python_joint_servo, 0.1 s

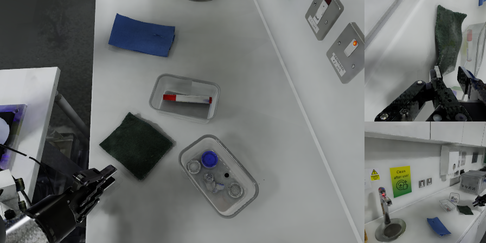R joints -24 10 -24 -134 65 107 -53, 449 -204 52, 51 66 -55, 33 45 83, 29. Camera 598 -340 555, 3 45 -89, 100 -7 0
arm.servo_j([-0.422, 0.174, -0.412, -2.334, 1.136, 1.876, -0.920])
arm.gripper.move(0.029)

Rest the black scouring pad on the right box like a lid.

arm.servo_j([-0.412, 0.184, -0.410, -2.349, 1.137, 1.907, -0.920])
arm.gripper.move(0.030)
